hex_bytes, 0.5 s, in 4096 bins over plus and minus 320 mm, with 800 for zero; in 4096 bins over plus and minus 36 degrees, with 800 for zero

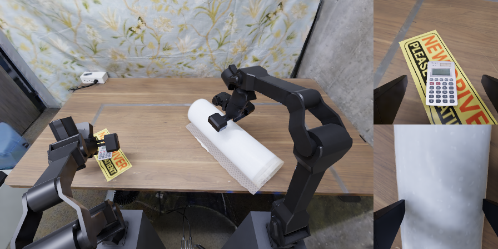R 152 511 473, -11 98 14, 82 1 58, 86. L -349 534 403, -16 68 71, 97 -1 23, 86. Camera 623, -1 73 68, 100 1 0

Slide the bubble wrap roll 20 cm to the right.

79F88F7EE8008008000008747FB7938037CF7FE000
